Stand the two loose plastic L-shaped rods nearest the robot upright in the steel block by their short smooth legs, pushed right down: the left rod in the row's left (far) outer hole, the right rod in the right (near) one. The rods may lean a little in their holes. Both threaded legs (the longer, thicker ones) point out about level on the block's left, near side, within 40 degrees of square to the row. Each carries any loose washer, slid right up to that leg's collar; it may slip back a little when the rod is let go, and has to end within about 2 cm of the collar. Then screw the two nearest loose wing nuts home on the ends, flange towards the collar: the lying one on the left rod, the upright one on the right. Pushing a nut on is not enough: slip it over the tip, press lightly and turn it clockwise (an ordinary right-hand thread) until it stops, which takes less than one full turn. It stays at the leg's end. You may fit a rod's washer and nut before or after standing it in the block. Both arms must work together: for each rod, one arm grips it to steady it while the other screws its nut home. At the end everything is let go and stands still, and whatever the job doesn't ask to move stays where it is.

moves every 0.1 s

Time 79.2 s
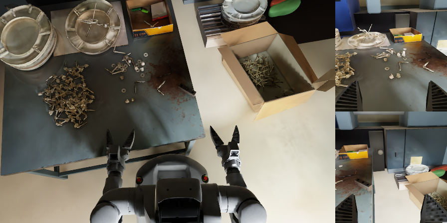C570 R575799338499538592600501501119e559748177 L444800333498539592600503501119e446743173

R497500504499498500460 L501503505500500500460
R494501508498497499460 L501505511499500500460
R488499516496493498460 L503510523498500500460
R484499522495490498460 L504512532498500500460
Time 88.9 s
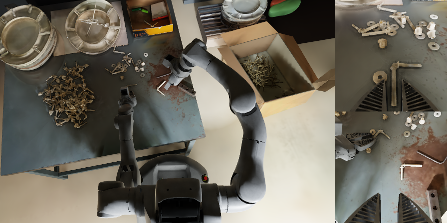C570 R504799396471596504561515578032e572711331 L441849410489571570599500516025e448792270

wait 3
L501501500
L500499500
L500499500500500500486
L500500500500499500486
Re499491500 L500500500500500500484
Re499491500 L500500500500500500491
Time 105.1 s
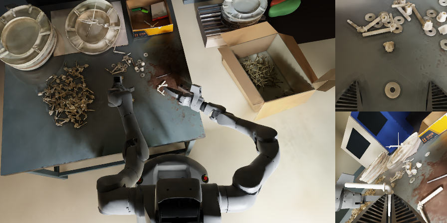C570 R499822404416518551547573551005e610761299 L434849415496585553600500508119e458779296

L499502498500500500495
L499502498500500500495
L499501498500500500493
L500500500500500500493
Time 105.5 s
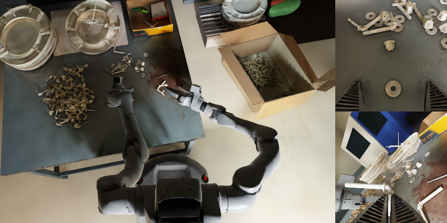C570 R499822404416518551547573551005e610761299 L433849415496585553600500508110e458780296

L500500500500500500493
L501500500500500500493
L501500500500500500493
L500500500500500500493
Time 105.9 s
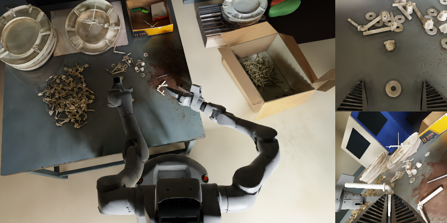C570 R499822404416518551547573551005e610761299 L433849415496585553600500508098e458780296

L500500500500500500493
L500500500500500500493
L501500500500500500493
L500500500500500500493
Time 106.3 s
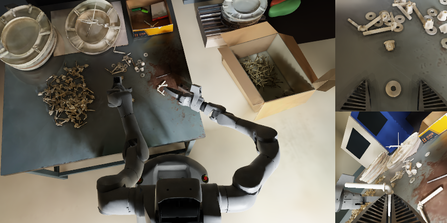C570 R499822404416518551547573551005e610761299 L434849415496585553600500508086e458780296

L500500500500500500493
L500500500500500500493
L500500500500500500493
L500500500500500500493
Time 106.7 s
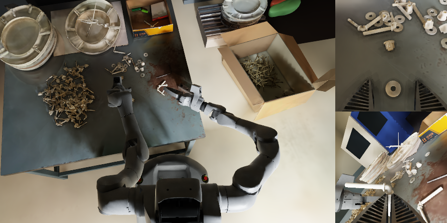C570 R499822404416518551547573551005e610761299 L434849415496585553600500508075e458780296

L500500500500500500493
L500500500500500500493
L500500500500500500493
L500500500500500500493
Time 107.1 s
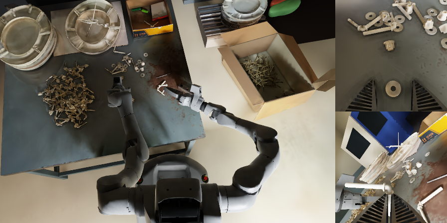C570 R499822404416518551547573551005e610761299 L434849415496585553600500508064e458780296

L500500500500500500493
L500500500500500500493
L500500500500500500493
L500500500500500500493
